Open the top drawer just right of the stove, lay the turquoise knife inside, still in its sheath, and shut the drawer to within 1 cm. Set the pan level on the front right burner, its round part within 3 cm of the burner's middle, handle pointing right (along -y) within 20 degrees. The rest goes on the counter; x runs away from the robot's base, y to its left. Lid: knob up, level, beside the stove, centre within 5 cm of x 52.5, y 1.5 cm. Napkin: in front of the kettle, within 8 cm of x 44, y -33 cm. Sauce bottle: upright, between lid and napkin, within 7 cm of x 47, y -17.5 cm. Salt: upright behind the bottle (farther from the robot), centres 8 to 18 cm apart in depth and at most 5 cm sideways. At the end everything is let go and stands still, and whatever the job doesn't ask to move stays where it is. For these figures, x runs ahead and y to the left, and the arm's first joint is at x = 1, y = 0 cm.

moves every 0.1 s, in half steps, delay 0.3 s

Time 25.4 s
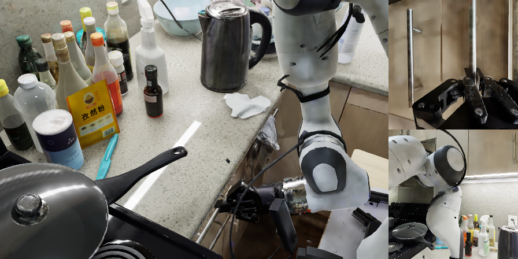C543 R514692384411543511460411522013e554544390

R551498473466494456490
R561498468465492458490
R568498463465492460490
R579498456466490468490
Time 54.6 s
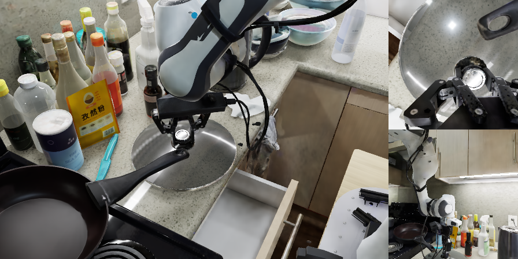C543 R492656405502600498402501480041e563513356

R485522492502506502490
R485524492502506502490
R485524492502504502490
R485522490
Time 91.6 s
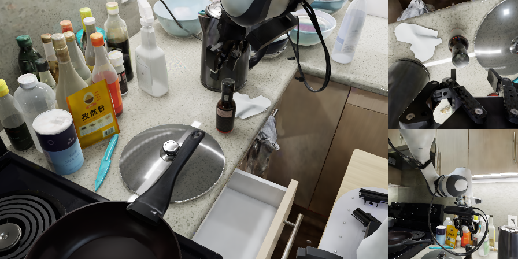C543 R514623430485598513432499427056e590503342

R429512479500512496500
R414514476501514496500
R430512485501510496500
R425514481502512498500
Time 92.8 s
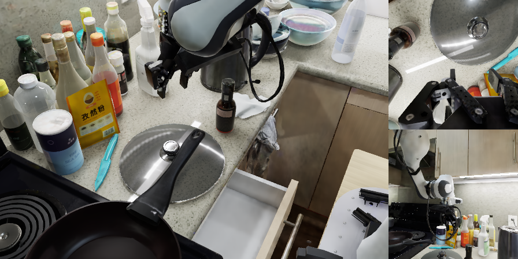C543 R485625415487598516421500438067e578505345

R421514480502514498500
R410516475504514498500
R429514481501510496500
R427516479501512496500
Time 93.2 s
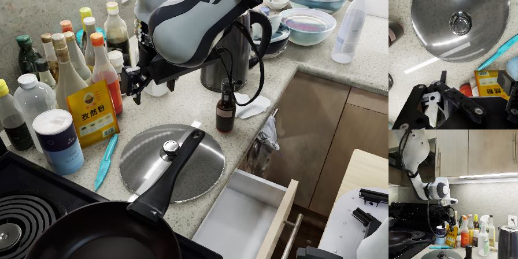C543 R474626410487598518418499443087e573507347

R423516479501514496500
R414516474501516496500
R431514480501512494500
R427516479501512494500
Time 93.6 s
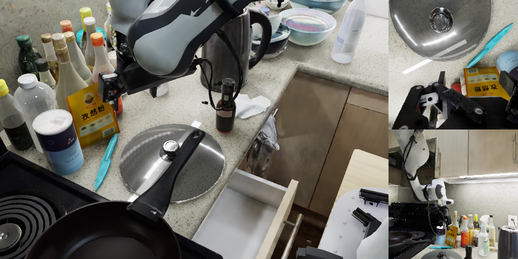C543 R464627405486597519415498447087e567509348

R423516479503512496500
R412516475503514496500
R431514480503512496500
R427516479503512494500
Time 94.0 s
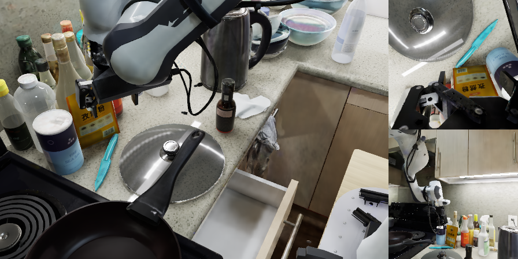C543 R454628401487597520413498451087e561512349

R421516480503514496500
R417516480505514495500
R430514485505512495500
R436516488505510493500
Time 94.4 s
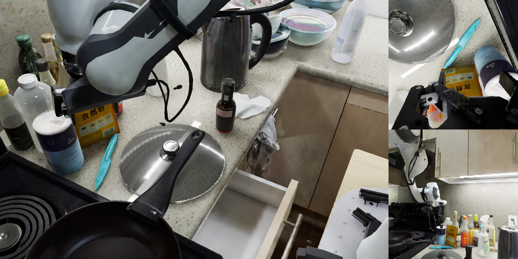C543 R444629395488597520410498456087e555516349

R445514495505510493500
R449512498505510495500
R454510500505510495500
R462510501505508495500
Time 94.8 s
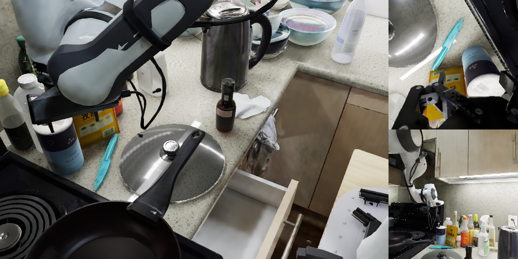C543 R435630391488597521409498459087e549520349

R468510504505508495500
R472508505505506495500
R474508505505506495500
R476508505505506493500
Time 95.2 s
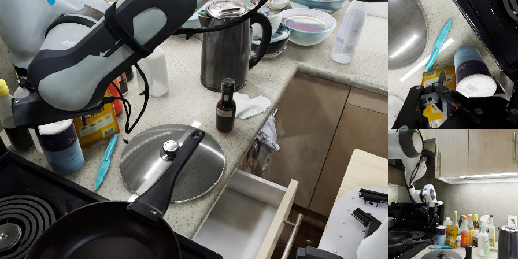C543 R429630389488597521408497462087e545523349

R478508503507506493500
R482508504507506495500
R487508508505506495500
R493506509505504495500
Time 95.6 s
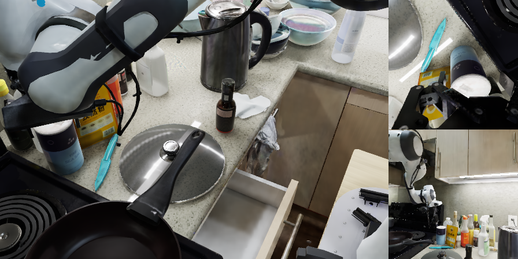C543 R427631388489597521407498463087e543524349

R496506513505504495500
R498504512505504495500
R497506510505504495500
R495506507505502495500
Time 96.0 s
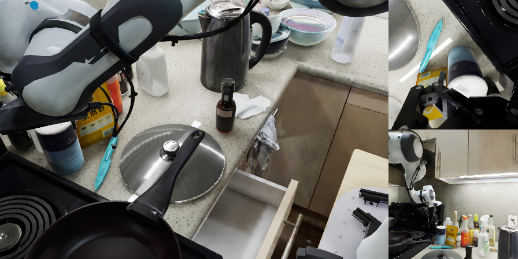C543 R425631387489597522407497464087e542525348

R495504505
R496502502
hold
hold
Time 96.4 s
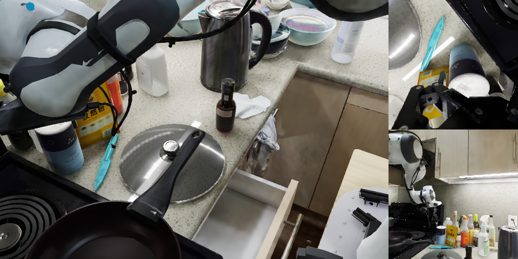C543 R425632388491597524406500465087e541526348

hold
hold
hold
hold
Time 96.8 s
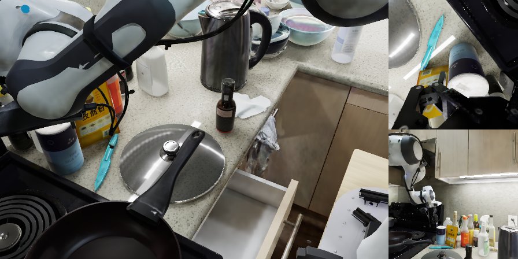C543 R425632389491597525406501465087e540527348

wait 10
R499526508
R496552517
R494552517
R484558530
R477554539
R472542538
R467530540
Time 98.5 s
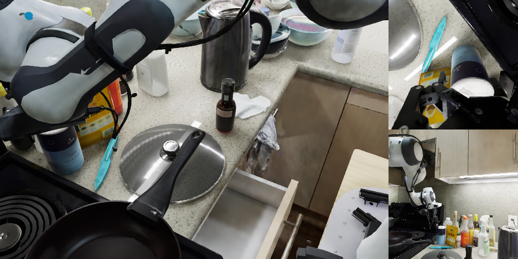C543 R426637390493597524406502465087e538529349

R465522541
R465516539
R468514532
R471514530
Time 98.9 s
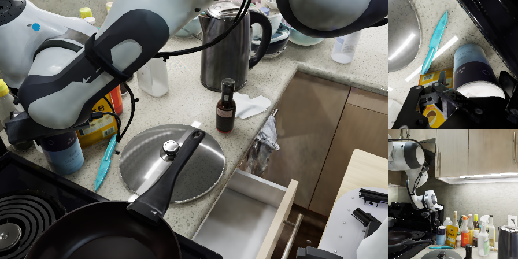C543 R425641394493597525406502466087e536531350

R474514532
R474514532
R476516533
R476516533
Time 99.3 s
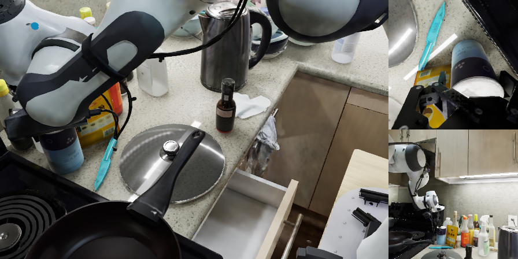C543 R423641397493597525406502466087e535533351

R479516529
R481514523
R484514518
R486514514
